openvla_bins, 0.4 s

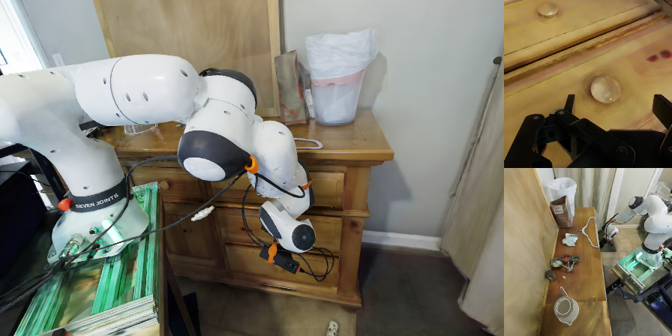R 99 269 990, -12 24 96, -89 -45 0, 88. Camera 347, -11 -88 -46

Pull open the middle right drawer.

126 132 155 128 128 128 255
